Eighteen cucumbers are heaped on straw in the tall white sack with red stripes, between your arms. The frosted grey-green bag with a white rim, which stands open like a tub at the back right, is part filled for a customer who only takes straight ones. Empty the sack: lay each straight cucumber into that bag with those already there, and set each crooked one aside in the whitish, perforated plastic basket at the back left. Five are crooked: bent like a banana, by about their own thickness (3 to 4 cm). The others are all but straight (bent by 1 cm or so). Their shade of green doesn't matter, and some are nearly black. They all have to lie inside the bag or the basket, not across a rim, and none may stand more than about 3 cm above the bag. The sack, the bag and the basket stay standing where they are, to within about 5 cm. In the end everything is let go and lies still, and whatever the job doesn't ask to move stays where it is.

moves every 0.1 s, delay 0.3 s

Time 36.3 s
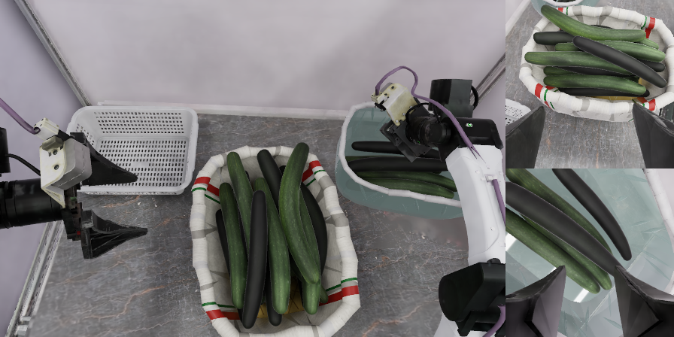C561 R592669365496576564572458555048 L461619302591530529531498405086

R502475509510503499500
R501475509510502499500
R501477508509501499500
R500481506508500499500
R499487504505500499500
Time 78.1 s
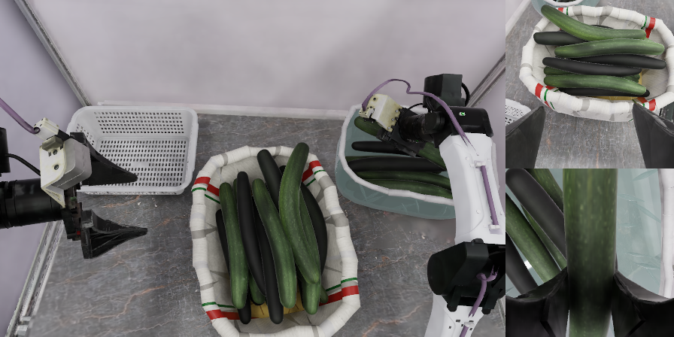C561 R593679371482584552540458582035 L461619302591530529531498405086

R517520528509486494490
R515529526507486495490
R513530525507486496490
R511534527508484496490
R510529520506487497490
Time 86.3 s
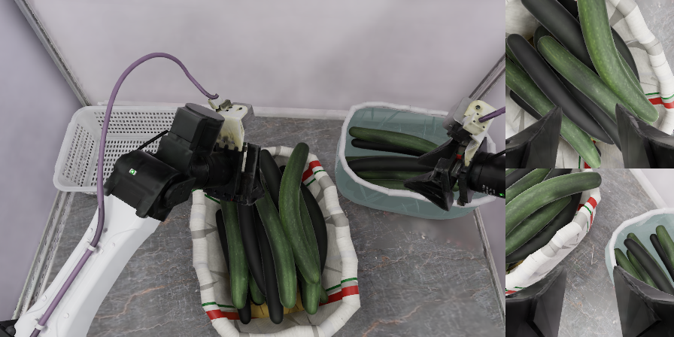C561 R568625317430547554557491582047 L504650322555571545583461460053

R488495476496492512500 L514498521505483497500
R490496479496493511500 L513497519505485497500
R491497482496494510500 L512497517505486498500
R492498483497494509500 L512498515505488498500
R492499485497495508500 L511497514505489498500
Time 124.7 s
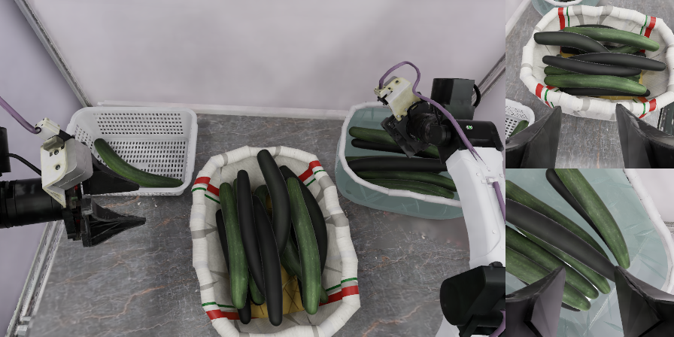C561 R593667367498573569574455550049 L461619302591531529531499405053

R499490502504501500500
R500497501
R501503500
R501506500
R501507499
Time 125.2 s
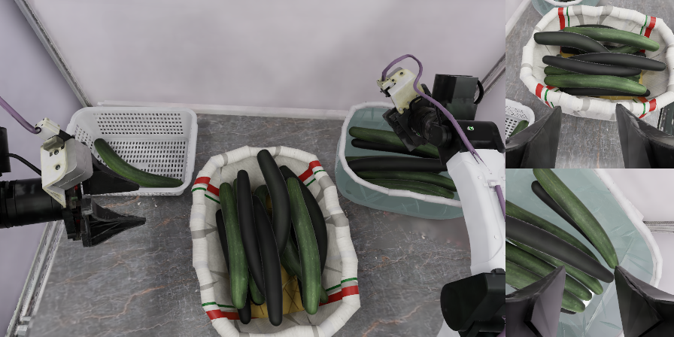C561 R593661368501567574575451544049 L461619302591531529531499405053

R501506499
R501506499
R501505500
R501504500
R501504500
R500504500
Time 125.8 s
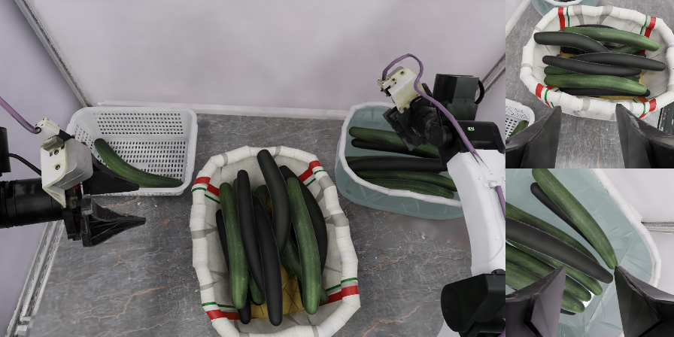C561 R593661368501567574575451544049 L461619302591531529531499405053

R492503493496502501500
R484502487495505502500
R475501478493507504500
R465496472493509506500
R471493475494508505500
R473488471495509505500
R475484468496510505500
R475481468497510505500
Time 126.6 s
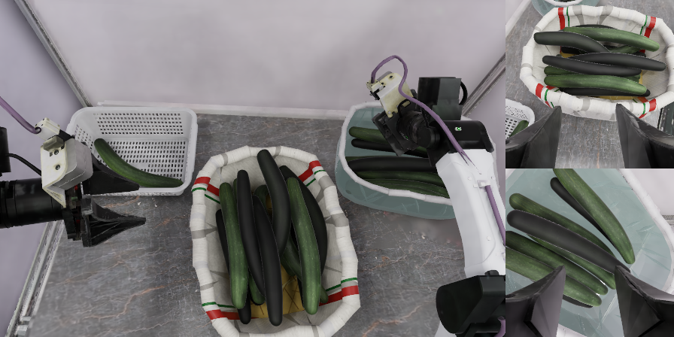C561 R583665363500574567579459545049 L461619302591531529531499405053

R469479465498509505500
R468482464497509506500
R469485462496510506500
R469489460494511506500
R469492459494511505500
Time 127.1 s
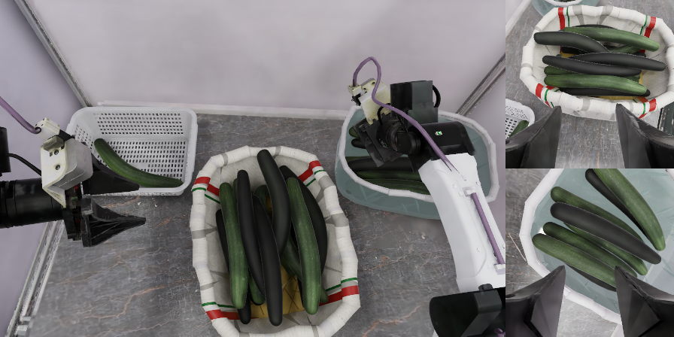C561 R572662354501578563585466541049 L461619302591531529531499405053

R469492459494511505500
R479490468496509503500
R481490467497509503505
R481490466497510503505
R476489463497510504500
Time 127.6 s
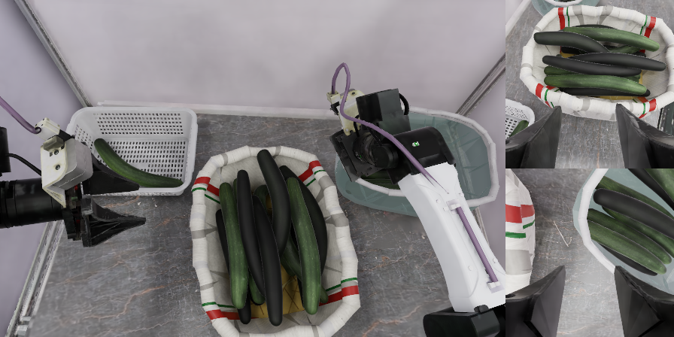C561 R557662342500583556589475537049 L461619302591531529531499405053

R480490468498508503500
R481492467497508503500
R482494466497509502500
R478495462496510502500
R474496458496510502500
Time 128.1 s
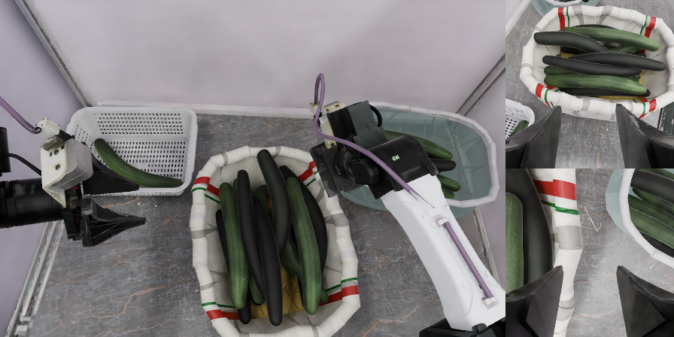C561 R546660331499585552593482532053 L461619302591531529531499405053

R475497457495510502500
R481497461496511502500
R486497465497511501500
R489497470498511500500
R492497473499510499500
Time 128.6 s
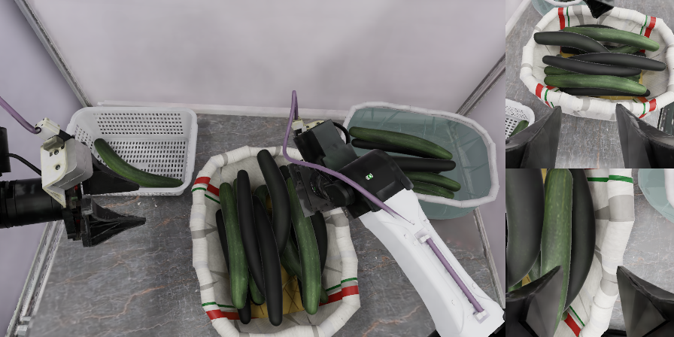C561 R534661319499588547595487527053 L461619302591531529531499405053

R495497477499509499500
R500497484500507498500
R503498487500506497500
R503498489501506497500
R502499488501505497500
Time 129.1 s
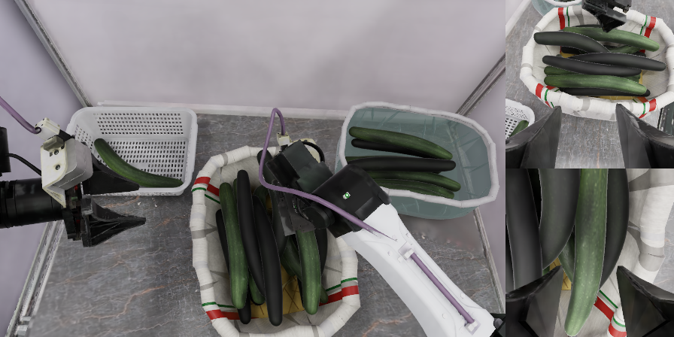C561 R527662311500590544598490520053 L461619302591531529531499405053

R501500488500505496500
R502501488500505496500
R503500488500505496500
R503500490500504496500
R505500493500503496500
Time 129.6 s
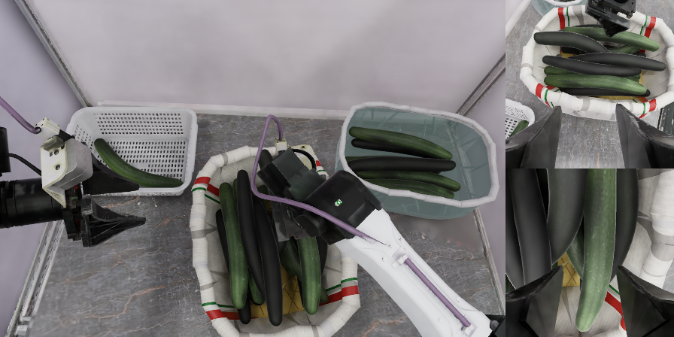C561 R525662308502590543598490516053 L461619302591531529531499405053

R506500495501503496500
R507500496501502496500
R507500497501502495500
R507499497501501496500
R506498497501501496500
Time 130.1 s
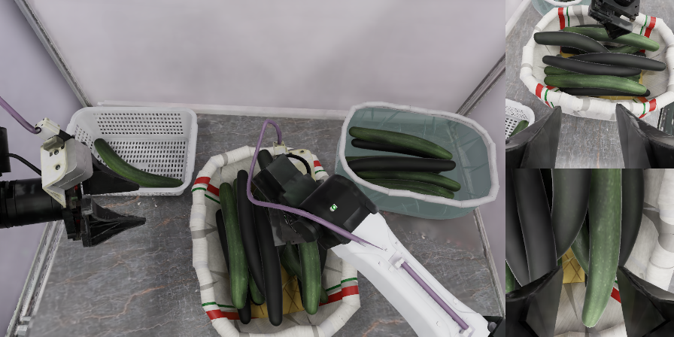C561 R524663307503590543599491514053 L461619302591531529531499405053

R506498497501501497500
R505499497
R503499499
R502499499
R501498499
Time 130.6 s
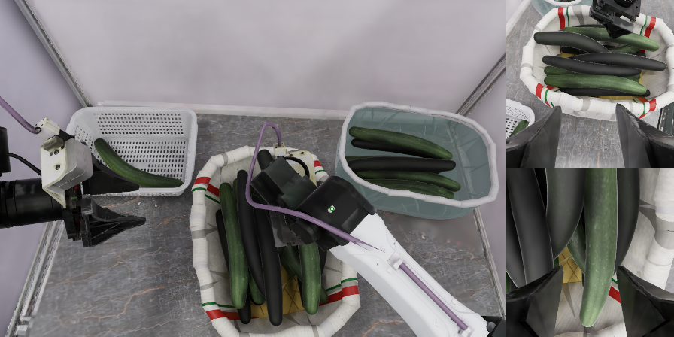C561 R525663306506590543598488513053 L461619302591531529531499405053

R500498499
hold
hold
hold
hold
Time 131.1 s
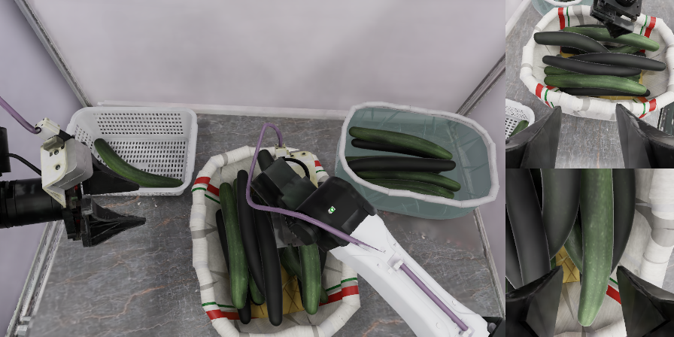C561 R526662306507590544598487512053 L461619302591531529531499405053

hold
R503505493498501499500
R506510487496502498500
R508516487495502496500
R508519492494502495500
R507521498494502494500
R507524500493502493500
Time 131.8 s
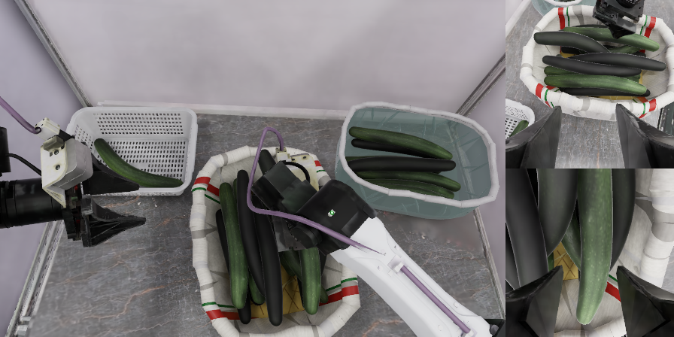C561 R527665303509591541598485512053 L461619302591531529531499405053

R508530502492502492500
R509536503490503490500
R509538503490503490500
R508535504491503491500
R508528504493503493500
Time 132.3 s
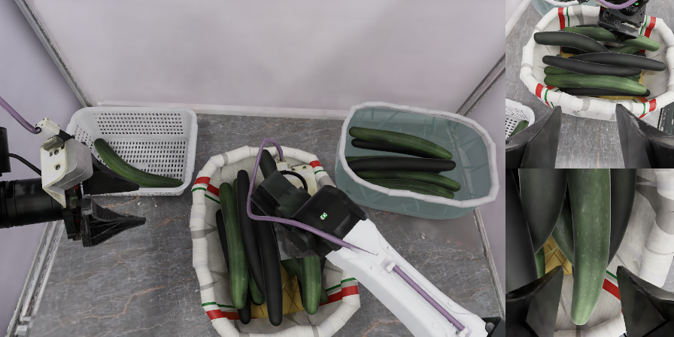C561 R529672301516593534597479513053 L461619302591531529531499405053

R506520506495503495500
R504516506496503496500
R503514506497502497500
R503512506497502497468
R503511505497502498468
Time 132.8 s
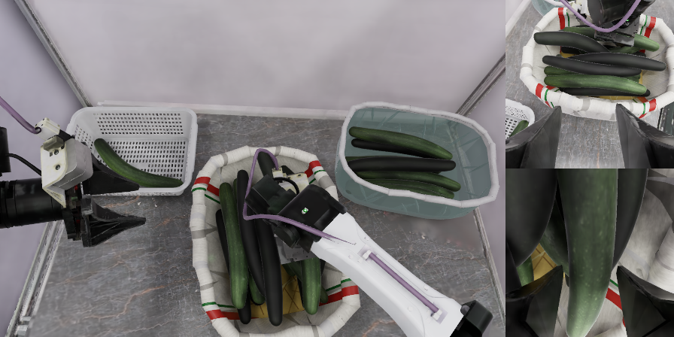C561 R531678300521593529596474513053 L461619302591531529531499405053

R503511505497502498477
R504511506497502497486
R504510505497502497486
R504510505498502497486
R502505505499501499490
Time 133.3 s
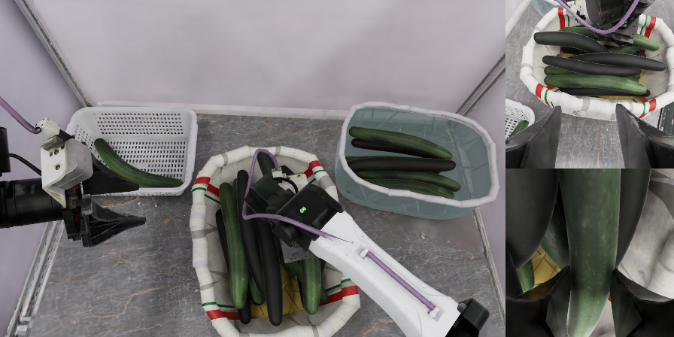C561 R531678300521594528596474513036 L461619302591531529531499405053

R501500505501501501490
R500492505503500503490
R498484506505500505490
R499472508505500508490
R501460510505500510490
R502452511504500512490
R502451506502499512490
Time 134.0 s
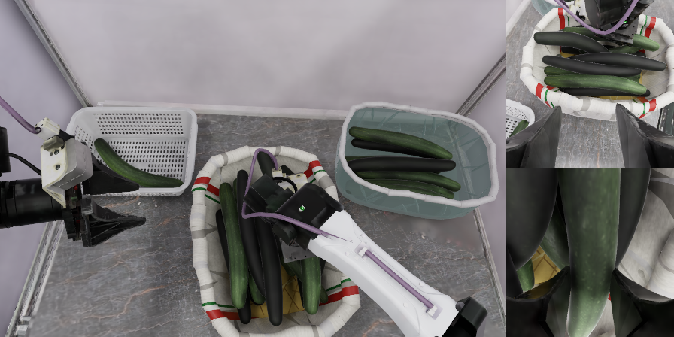C561 R531677301521594528596475511036 L461619302591531529531499405053

R501466499500497508490
R500481494498496505490
R498491492498496503490
R496493493498496503490
R496491496500496503490
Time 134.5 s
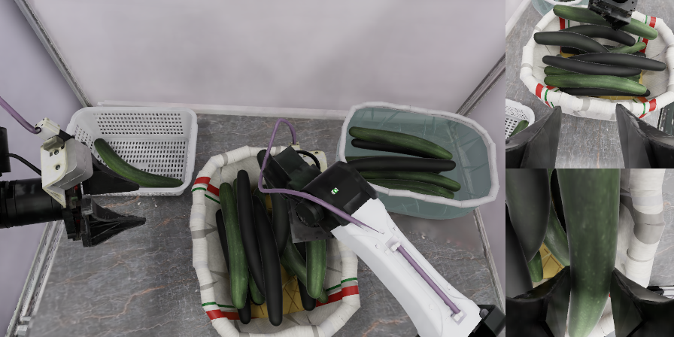C561 R533665305513594532598484507036 L461619302591531529531499405053

R496491496500496503490
R496491498501497503490
R496492499502498503490
R497494499502499502490
R499496499
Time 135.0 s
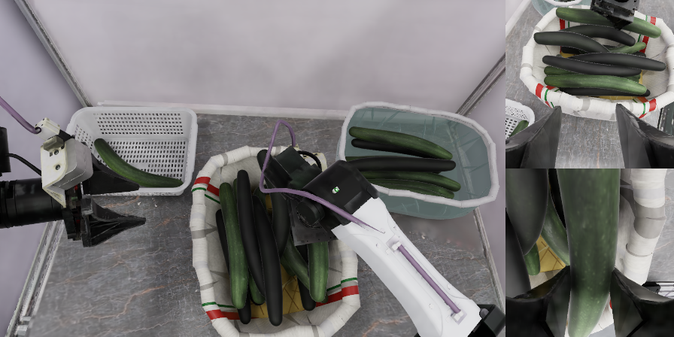C561 R533665304512595529598484510036 L461619302591531529531499405053

R500496500
R499496500
R499496500
R500496500
R500496500
R500496500
R499497500
R499498500
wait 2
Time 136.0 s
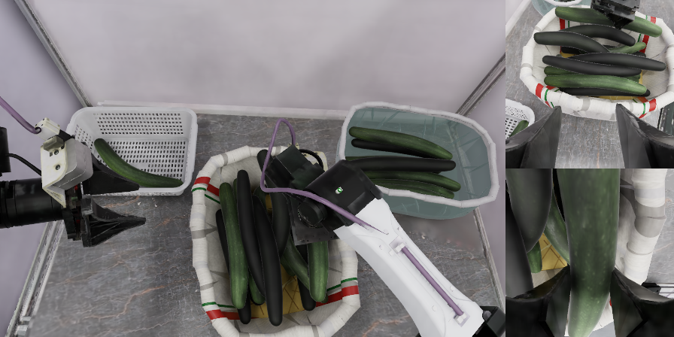C561 R533664304511595530598485510036 L461619302591531529531499405053

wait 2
R508495506500496501490
R516489511499493502490
R528485518499490502490
R537481522499488502490
R533487516499490501490
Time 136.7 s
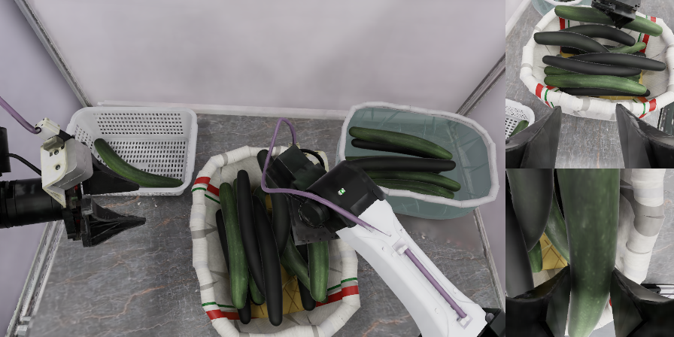C561 R533663304509595531598486513036 L461619302591531529531499405053

R533491515499488499490
R533495515498486498490
R531496517498486498490
R536499522499487497490
R537501526499487497490
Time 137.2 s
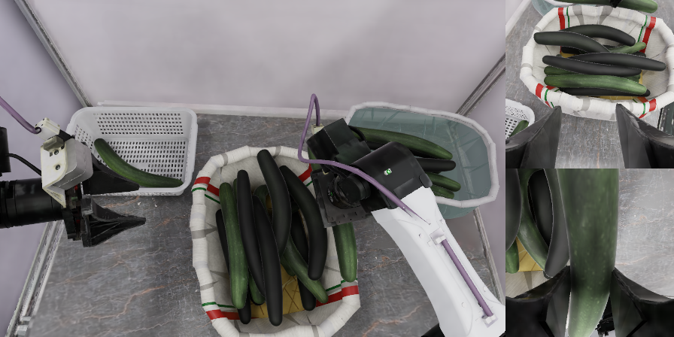C561 R545658312505594533597487523036 L461619302591531529531499405053

R537505527499486496490
R537507531500485497490
R535511534500484496490
R534514536500484496490
R524515530499486497490
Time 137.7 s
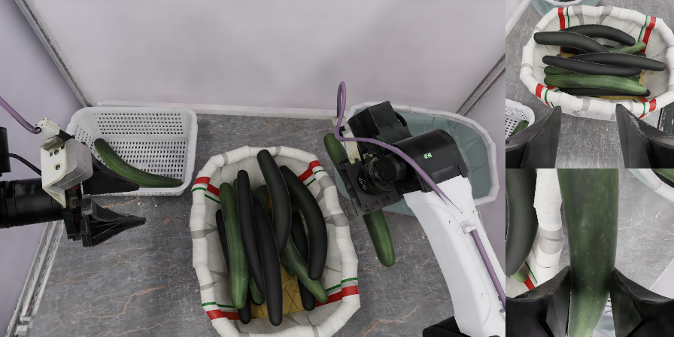C561 R562656319505594534592483535036 L461619302591531529531499405053

R523518532499486497490
R525519535500485497490
R530520539500484497490
R525519534500488498490
R525520535501487497490
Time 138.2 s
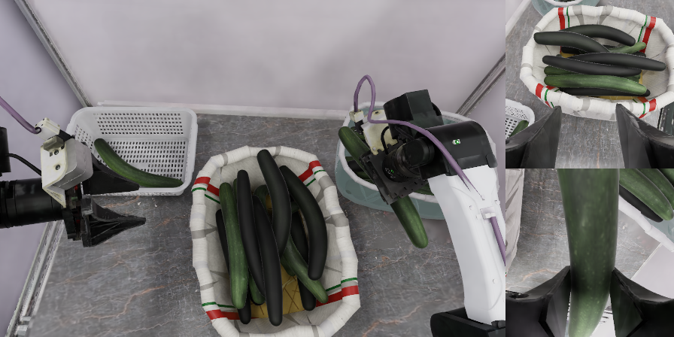C561 R574658327505594535585478548036 L461619302591531529531499405053

R524521536502485497490
R528522539502483497490
R523523534501487498490
R526527536501487498490
R526527538502485498490
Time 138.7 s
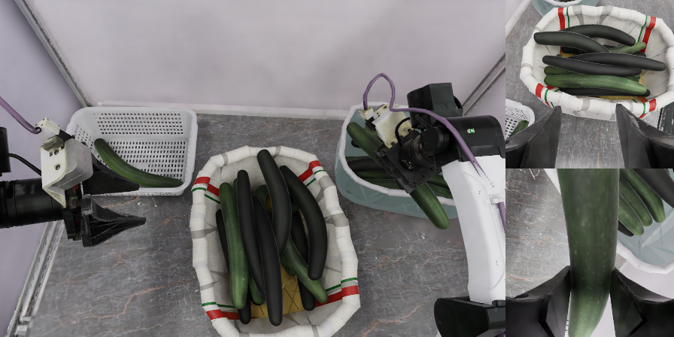C561 R584660335504592538577473557036 L461619302591531529531499405053

R528528541503483498490
R523526535502486499490
R523529537503486498490
R521529539504485498490
R524531543505483498490
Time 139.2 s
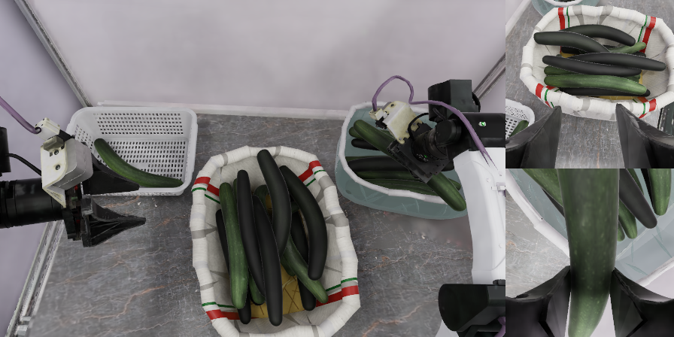C561 R595666344504592540567468567036 L461619302591531529531499405053

R520530536503486499490
R521533537503485499490
R519533539505484499490
R518532544507482500490
R517536547509481500490
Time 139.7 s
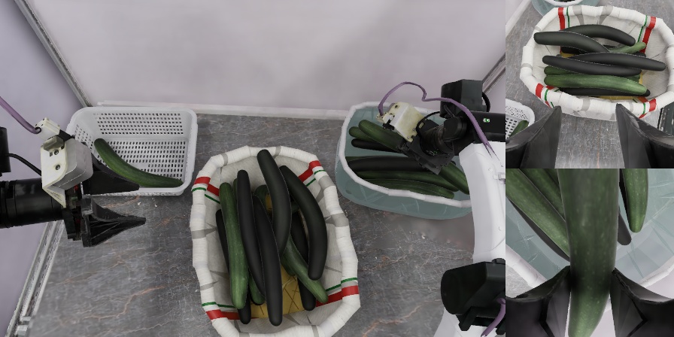C561 R604673353503590543555463575036 L461619302591531529531499405053

R516540548509480499490
R512537545509481500490
R507540544509479500490
R503543543509478501490
R501538536507481501490
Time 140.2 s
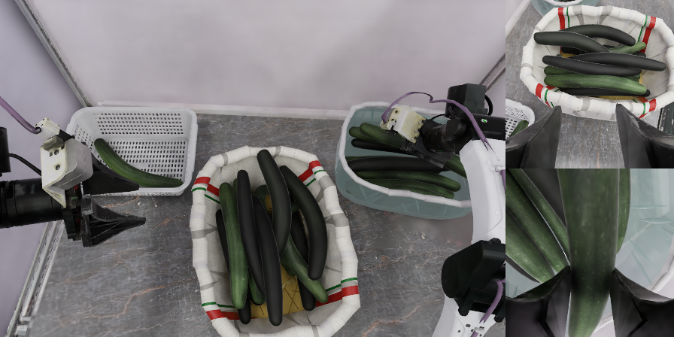C561 R611683365498587549539456581036 L461619302591531529531499405053

R499540533507482502490
R498541531507482502490
R499539526507486503490
R499539518505490504490
R500535511503494504490
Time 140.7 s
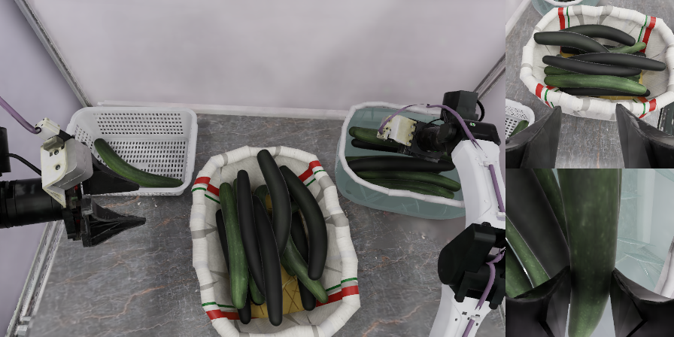C561 R612693376490585552521450584036 L461619302591531529531499405053

R500529508503496504490
R501521509503496504514
R501518508502497505514
R501515506502497505513
R501516505501498505500
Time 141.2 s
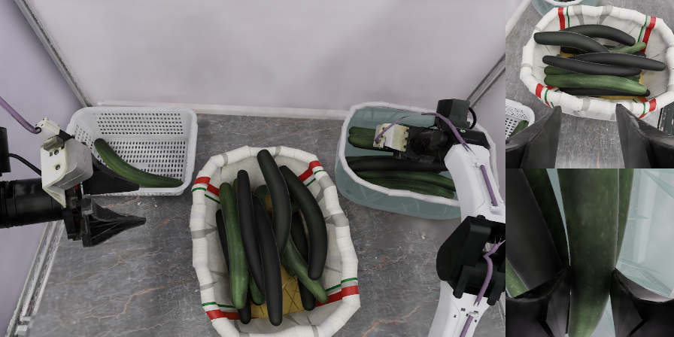C561 R611701379487583554515448584042 L461619302591531529531499405053

R501516505501498504500
R501516505501498504500
R501516505501498504500
R500513503500498503500
R498509500
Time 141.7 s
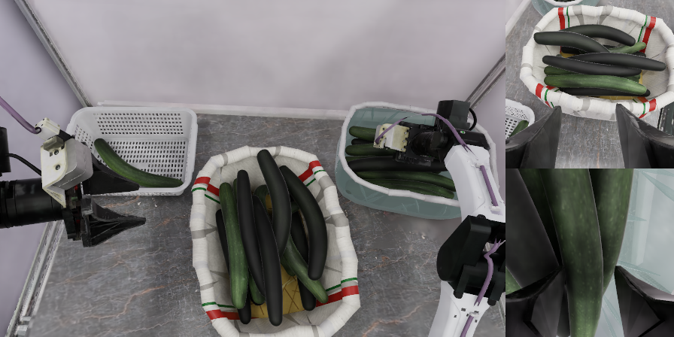C561 R612701379485582556516447583049 L461619302591531529531499405053

R496496494
R494487488
R488471484500506504500
R483454481501514508500
R476438477502521512500
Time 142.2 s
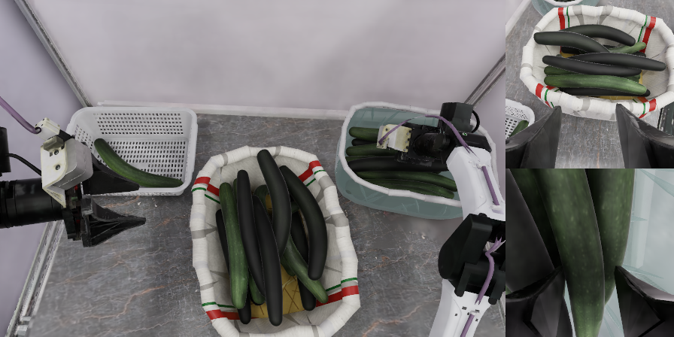C561 R613702380483581557516446582049 L461619302591531529531499405053

R471424476503525514500
R465424473503527515500
R464432470501529515500
R468446467499531516500
R473455465498532516500
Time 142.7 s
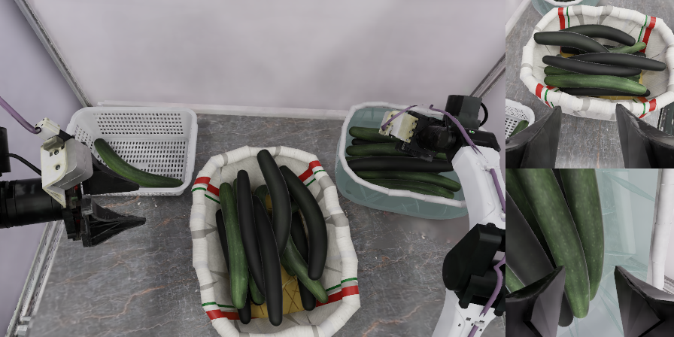C561 R605681378485572568538441571049 L461619302591531529531499405053

R479463466497533516500
R483467467498533516500
R491478472497526511500
R498486477496519507500
R502492480496513503500
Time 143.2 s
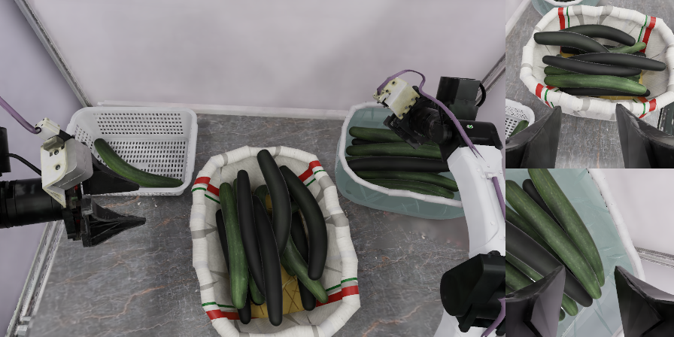C561 R594666374492567574564447555049 L461619302591531529531499405053

R504494481496509501500
R503493483496507500500
R502493483497506499500
R502493485497505499500
R500492488498503499500
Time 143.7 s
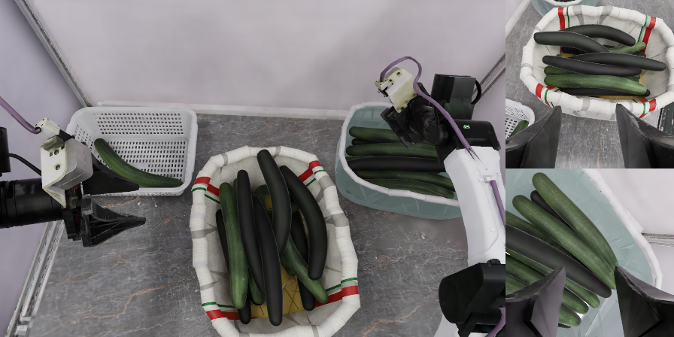C561 R593664372497567575574451547049 L461619302591531529531499405053

R499497492
R499502497
R500504501
R500504502
R499502503
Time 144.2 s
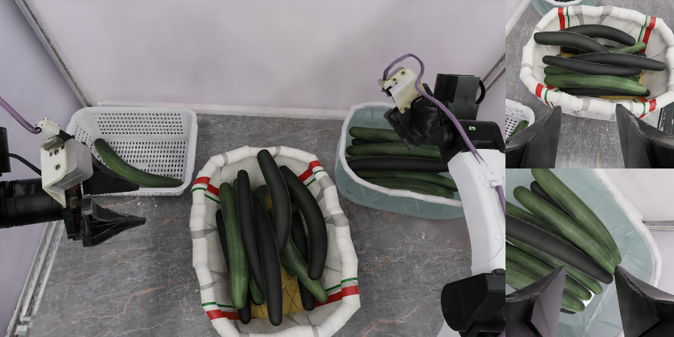C561 R593661368501568573576452544049 L461619302591531529531499405053

R499502504
R499502504
R500502504
R499502504
R499502503
R499502503
R500503503
R500503503
R500503502
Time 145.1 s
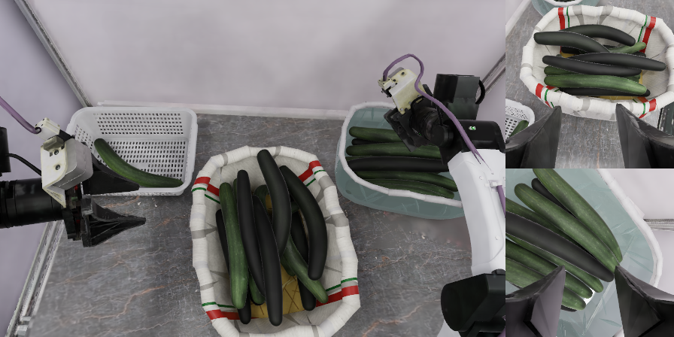C561 R593661367501569573576452544049 L461619302591531529531499405053

hold
hold
hold
hold
hold
hold
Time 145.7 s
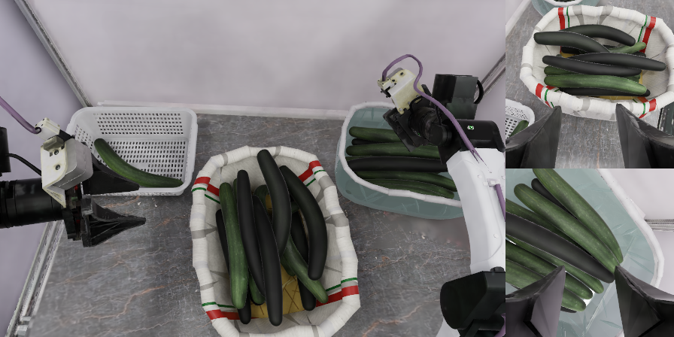C561 R593662368501569573576452544049 L461619302591531529531499405053

hold
R492500490498502504500
R483499481497504509500
R473499471494505514500
R466496462493506517500
R468488462494506517500
R467486458494507518500
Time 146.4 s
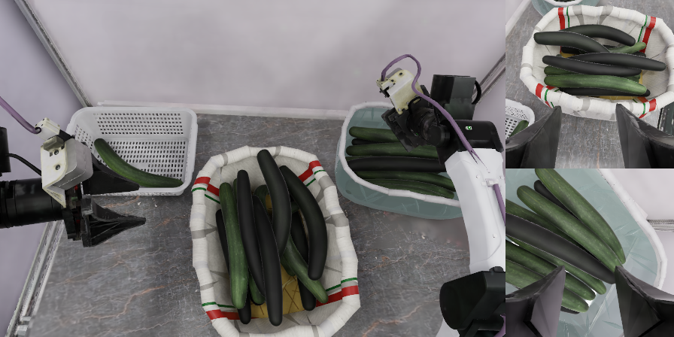C561 R590664367500570571578456544049 L461619302591531529531499405053

R467488456493507518500
R464495453490507519500
R462496451489507519500
R462497451488507520500
R463497450488507519500
